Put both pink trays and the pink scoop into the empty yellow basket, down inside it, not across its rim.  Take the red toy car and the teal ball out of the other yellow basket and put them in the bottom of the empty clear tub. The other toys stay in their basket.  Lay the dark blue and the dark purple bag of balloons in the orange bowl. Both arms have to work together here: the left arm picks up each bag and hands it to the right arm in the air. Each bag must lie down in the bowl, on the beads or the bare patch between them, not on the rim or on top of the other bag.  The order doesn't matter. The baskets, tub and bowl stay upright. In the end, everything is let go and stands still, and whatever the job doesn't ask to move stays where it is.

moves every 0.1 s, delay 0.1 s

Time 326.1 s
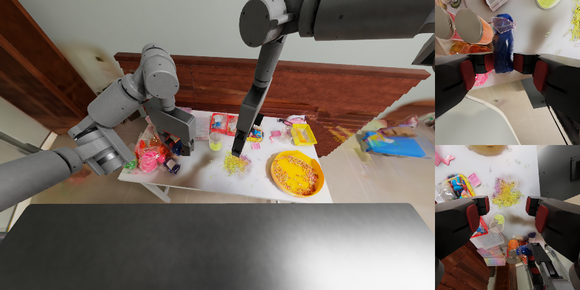C555 R524628345494600500462497408106e575502295 L452645346490599506585512449027e412571311 E500555

R458489496504471510500 L542497496496534491490
R466492496503477508500 L544500496498535491490
R475494497503484506500 L544500497500534491490
R488498498502493503500 L543499497501534491490
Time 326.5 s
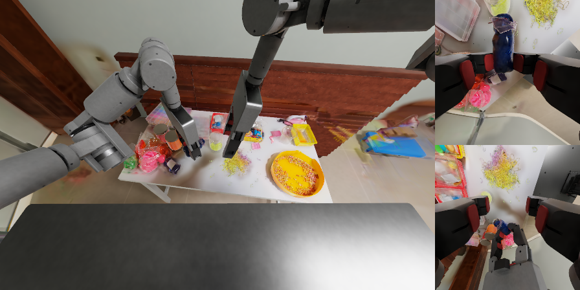C555 R509624343481598499498499400106e578502297 L468645344505600503550500414027e412569311 E500555

R497499500 L542499497502534490490
L536499497502528492490
L528500498502521494490
L514500499501511497490
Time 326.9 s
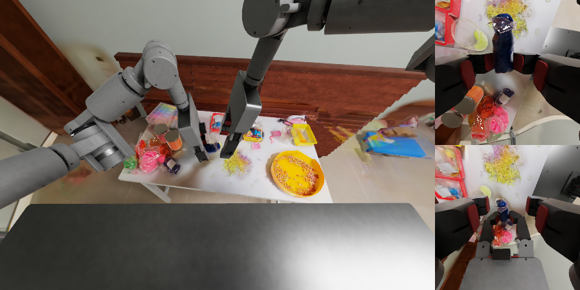C555 R506624342479598499502500400106e579502297 L484645343518598500508499400027e412568311 E500555

L504500500500503499490
hold
hold
hold
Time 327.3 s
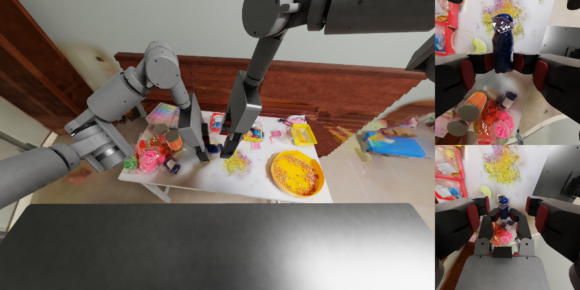C555 R506624342479598499502500400106e578502297 L486645343519598499502499400027e413568311 E500555

R496509503
R492518507
R489525508
R487527508
R490525505
